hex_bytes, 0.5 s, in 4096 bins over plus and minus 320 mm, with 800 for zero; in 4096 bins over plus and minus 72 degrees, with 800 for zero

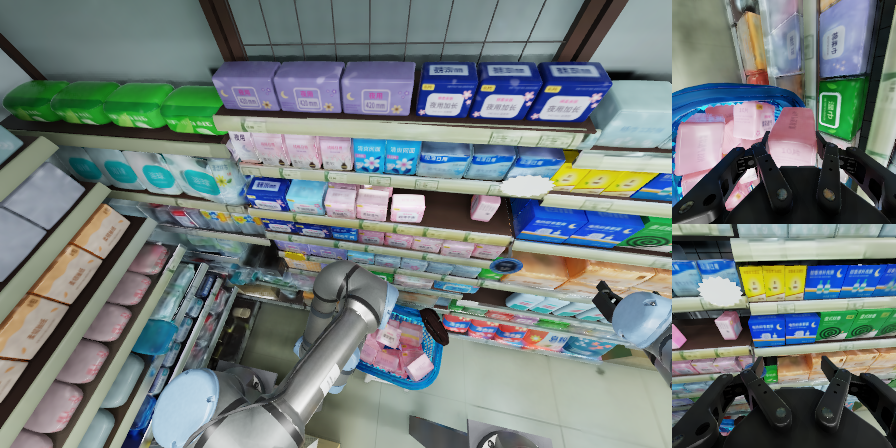R 568 617 199, 26 42 87, 96 0 -29, 87. L 3 1211 295, 20 78 60, 24 -63 74, 67. Camera 764, -8 83 55, 100 10 0

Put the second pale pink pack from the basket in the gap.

80080080080080080000F75A9807B478B82495AB1E
